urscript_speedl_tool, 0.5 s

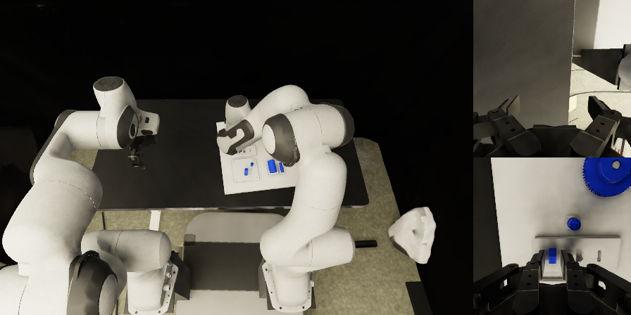R 7 1103 685, 0 100 0, 99 0 13, 21. L -311 843 497, 0 100 -4, 3 -4 -100, 85. Camera 1140, 1 86 50, 100 -1 0

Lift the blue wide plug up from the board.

speedl(in_tool([0.011, 0.054, -0.082, -0.01, 0.09, -0.02]), a=5) # right
rq_move(152) # right
speedl(in_tool([0.066, -0.050, 0.021, -0.03, -0.01, -0.37]), a=5) # left
rq_move(111) # left
